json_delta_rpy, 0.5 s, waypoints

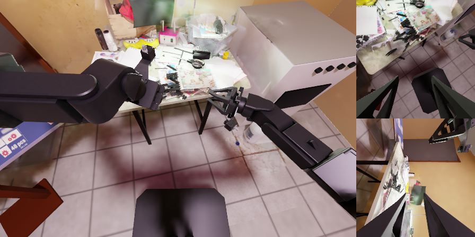R 542 -101 164, 43 90 -5, 2 5 100, 35. L 496 105 224, 46 -20 -87, -40 -91 -1, 69. Base. Camera 218 24 564, 50 -1 -86, -1 -100 1

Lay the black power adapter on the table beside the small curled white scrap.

{"right": {"position": {"x": -0.1, "y": 0.1, "z": 0.2}, "rotation": {"roll": 0.1, "pitch": 0.0, "yaw": 0.0}}, "left": {"position": {"x": 0.0, "y": 0.1, "z": -0.1}, "rotation": {"roll": 0.0, "pitch": 0.1, "yaw": 0.0}}, "base": {"forward": 25.7, "left": -1.4, "turn_left": -0.9}}
